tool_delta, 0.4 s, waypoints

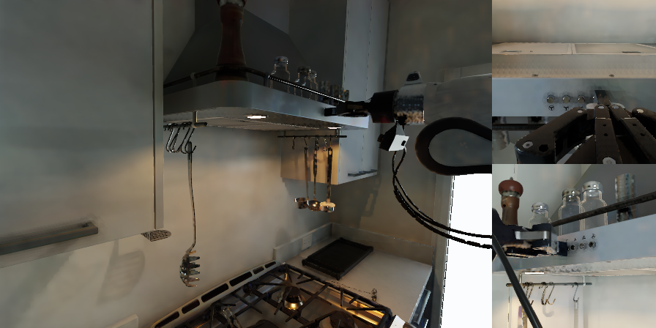R 227 -90 668, -72 0 70, -70 0 -72, 0. Camera 685, 0 8 100, 100 -2 0

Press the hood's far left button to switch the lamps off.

R507496468501500500499
